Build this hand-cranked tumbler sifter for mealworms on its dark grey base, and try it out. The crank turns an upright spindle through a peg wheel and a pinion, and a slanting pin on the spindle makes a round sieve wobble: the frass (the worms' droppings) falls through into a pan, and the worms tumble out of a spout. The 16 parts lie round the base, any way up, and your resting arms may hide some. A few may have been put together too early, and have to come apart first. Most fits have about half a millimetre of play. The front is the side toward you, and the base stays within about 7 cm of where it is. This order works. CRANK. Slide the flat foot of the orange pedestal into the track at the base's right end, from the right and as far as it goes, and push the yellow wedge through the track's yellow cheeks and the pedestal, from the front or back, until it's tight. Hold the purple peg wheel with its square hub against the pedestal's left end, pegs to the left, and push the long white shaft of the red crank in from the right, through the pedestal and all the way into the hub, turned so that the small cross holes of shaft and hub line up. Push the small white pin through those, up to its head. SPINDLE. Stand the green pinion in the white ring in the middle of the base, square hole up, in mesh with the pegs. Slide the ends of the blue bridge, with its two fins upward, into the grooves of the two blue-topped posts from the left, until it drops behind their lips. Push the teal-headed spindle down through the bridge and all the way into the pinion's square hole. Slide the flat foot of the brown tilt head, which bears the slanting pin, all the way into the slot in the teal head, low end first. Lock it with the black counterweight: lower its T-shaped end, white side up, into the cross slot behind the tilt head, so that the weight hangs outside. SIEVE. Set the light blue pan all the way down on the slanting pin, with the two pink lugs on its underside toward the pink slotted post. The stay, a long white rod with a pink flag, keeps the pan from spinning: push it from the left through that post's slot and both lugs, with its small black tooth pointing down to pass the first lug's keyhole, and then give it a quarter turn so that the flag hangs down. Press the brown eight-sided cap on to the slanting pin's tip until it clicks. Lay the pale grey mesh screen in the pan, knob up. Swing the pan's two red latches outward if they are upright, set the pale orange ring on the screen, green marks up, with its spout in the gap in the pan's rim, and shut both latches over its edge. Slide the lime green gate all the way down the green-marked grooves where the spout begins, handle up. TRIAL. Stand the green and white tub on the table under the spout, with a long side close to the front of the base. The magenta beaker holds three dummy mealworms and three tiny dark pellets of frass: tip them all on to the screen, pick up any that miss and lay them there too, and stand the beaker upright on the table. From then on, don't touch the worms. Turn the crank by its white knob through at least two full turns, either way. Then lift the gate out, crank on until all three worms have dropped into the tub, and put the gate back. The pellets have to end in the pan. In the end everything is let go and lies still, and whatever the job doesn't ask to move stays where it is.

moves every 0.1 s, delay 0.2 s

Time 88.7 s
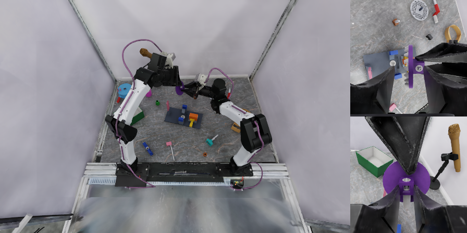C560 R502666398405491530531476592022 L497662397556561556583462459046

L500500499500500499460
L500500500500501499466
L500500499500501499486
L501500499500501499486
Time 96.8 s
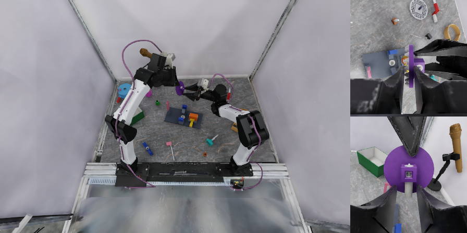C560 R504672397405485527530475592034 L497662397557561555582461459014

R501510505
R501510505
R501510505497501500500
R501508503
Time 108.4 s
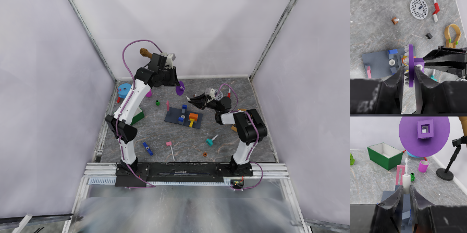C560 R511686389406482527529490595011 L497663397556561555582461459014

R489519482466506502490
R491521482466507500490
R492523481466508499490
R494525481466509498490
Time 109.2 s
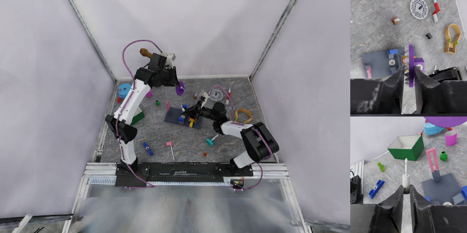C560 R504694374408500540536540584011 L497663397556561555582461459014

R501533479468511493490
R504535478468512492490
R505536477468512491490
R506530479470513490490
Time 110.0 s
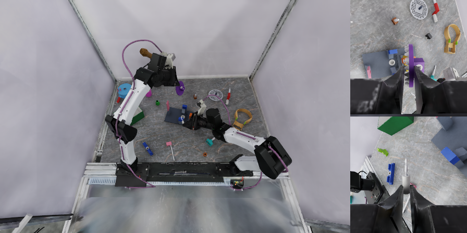C560 R505709357419536546556570545011 L497662396557561555582461459014

R511519484478516486490
R512518484480517484490
R514518484481517483490
R515520485482518480490
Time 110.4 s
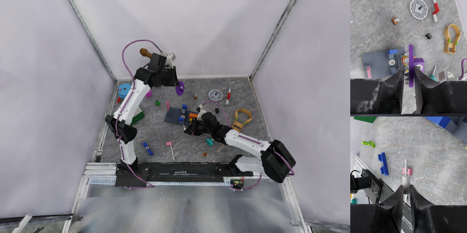C560 R508716348431557544570568522011 L497662396557561555582461459014

R516521485484518479490
R516520487487518476490
R516521488488518474490
R514522491491518472490
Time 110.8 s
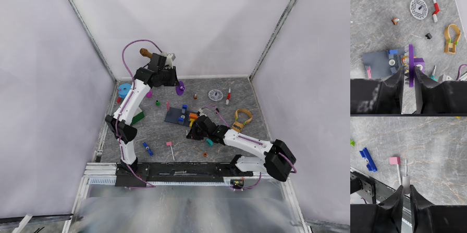C560 R512721340448575541583556502011 L497662396557561555582461459014

R512521494494517472490
R506523497499516472490
R502524500502514472490
R496528503506512474490
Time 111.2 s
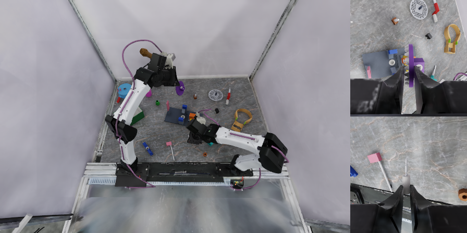C560 R515725334473588538593534489011 L497662396557561555582461459014

R493528506507510477490
R496522508507508483490
R495518509507507489490
R495514510507506493490
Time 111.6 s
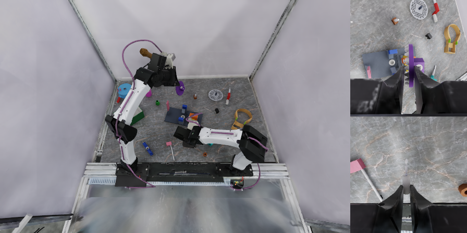C560 R512733332497592540598511483011 L497662396557561555582461459014

R492513510507505495490
R492512509506503496490
R494511508505503496490
R496510507505503497490
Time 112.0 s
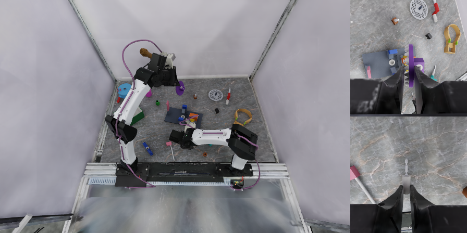C560 R512737332504590543598505480011 L497662396557561555582461459014

R497510507504503497490
R497510506504502497490
R501509506503501497490
R503509505503500496490
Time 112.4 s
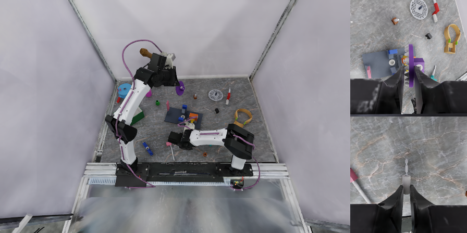C560 R511739332506590544598503480011 L497662396557561555582461459014

R504509504503500495490
R506509504502500495490
R506509504502500495490
R506509504502500495490
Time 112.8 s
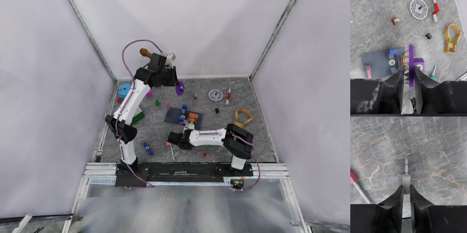C560 R511739333506589545598503480011 L497662396557561555582461459014

R506509504502500495490
R506509504502500495490
R506509504502500495490
R505508503502500495490
R504506502501500497490
R503502501
hold
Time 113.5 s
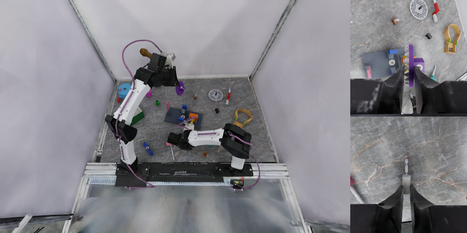C560 R512741333509589546598500480011 L497662396557561555582461459014

hold
R503502499
R504505498499500499490
R505507497
R504505498
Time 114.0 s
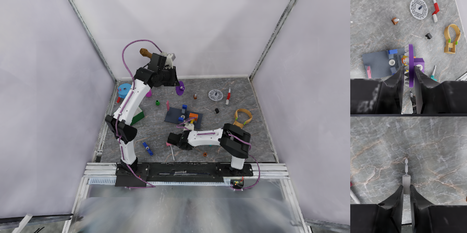C560 R512742333510588546598499480011 L497662396557561555582461459014

R503506499
R502506500500500499490
R498503501
R495501502501500501490
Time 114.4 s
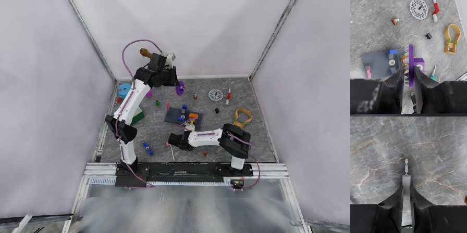C560 R513743333511588546598499480011 L497662396557561555582461459014

R495500501
R500500500500500500490
R500500500
hold
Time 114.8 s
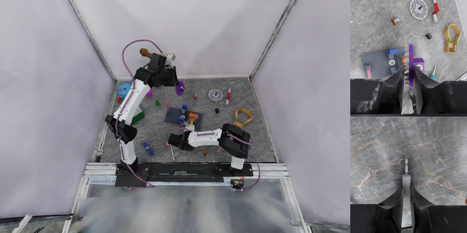C560 R513744333510588547598499480011 L497662396557561555582461459014

hold
R500500500500500500514
R500500500500500500513
R500500500500500500512
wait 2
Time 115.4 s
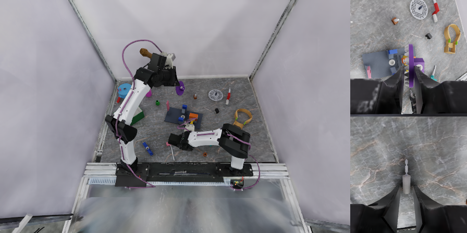C560 R513744334510588547598499480023 L497662396557561555582461459014

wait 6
R498492499 L502506500499499501490
R495485498500500502500 L504512499498499503490
R496477494499500502500 L507525498496498506490
R494470490498499504500 L511534498495497509490
R499463494497499505500 L514545497494495512490
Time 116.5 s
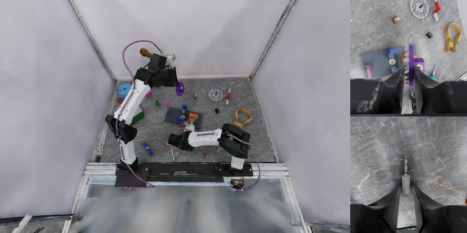C560 R514744333511588546598498480023 L497664396556562554583461459014

R504458498497499506500 L515551499494494514490
R509461500496499505500 L512554502493493514490
R518465503494497504500 L511559504494493516490
R527468505493496503500 L510560504494492517490
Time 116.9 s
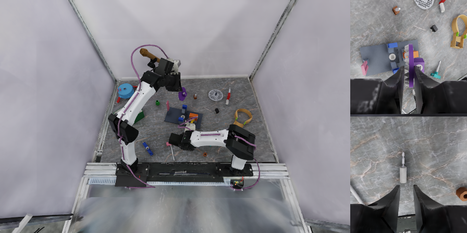C560 R515736332509588546598499482023 L502672392551569551585466460014

R532471506493495503500 L509559502495492517490
R537472505493494503500 L510557501496493516490
R540475504493492503500 L507557500497493516490
R540476505494491503500 L506555501498493516490
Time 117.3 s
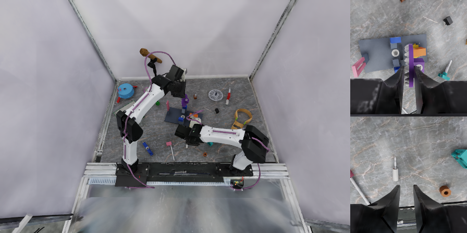C560 R522727336505589544599502484023 L506686391540578549590476464014

R527484501495492503500 L503542504499494513490
R526484500496491503500 L502538504500494511490
R527484501497490504500 L501537503500495511490
R534481503498490505500 L500540502500495511490
